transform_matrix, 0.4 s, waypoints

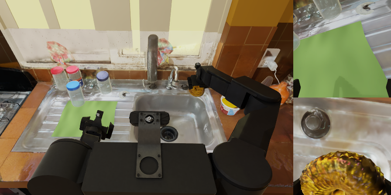R 628 -278 222, 37 3 -93, 11 -99 1, 81. L 369 237 216, 92 3 -38, -9 -95 -29, 99. Camera -185 6 907, 72 1 -69, 1 -100 1
right matrix: 0.924 0.108 0.366 0.628 0.103 -0.994 0.032 -0.278 0.367 0.008 -0.930 0.222; gripper: 0.081
left matrix: 0.373 -0.091 0.923 0.369 -0.303 -0.953 0.029 0.237 0.877 -0.291 -0.383 0.216; gripper: 0.099

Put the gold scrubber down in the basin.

right matrix: 0.932 0.027 0.361 0.578 0.029 -1.000 0.001 -0.238 0.361 0.010 -0.933 0.222; gripper: 0.067
left matrix: 0.373 -0.091 0.924 0.369 -0.303 -0.953 0.028 0.237 0.877 -0.291 -0.382 0.216
